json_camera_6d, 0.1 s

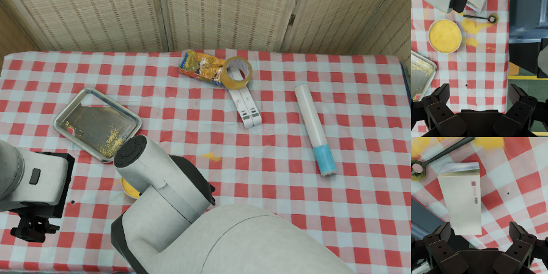R -10 204 749, 36 55 75, 55 -78 30, 85. L -277 125 564, 3 40 92, -5 92 -40, 85. Camera 864, -1 -38 -93
{"right": {"position": [-0.010, 0.204, 0.749], "rotation": [-0.751, -0.306, 0.585, 0.553, -0.776, 0.304], "gripper": 0.085}, "left": {"position": [-0.277, 0.125, 0.564], "rotation": [0.999, 0.031, -0.043, -0.046, 0.916, -0.399], "gripper": 0.085}}

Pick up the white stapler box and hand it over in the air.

{"right": {"position": [-0.041, 0.200, 0.755], "rotation": [-0.755, -0.286, 0.590, 0.540, -0.782, 0.311], "gripper": 0.085}, "left": {"position": [-0.277, 0.125, 0.564], "rotation": [0.999, 0.031, -0.043, -0.046, 0.916, -0.399], "gripper": 0.085}}
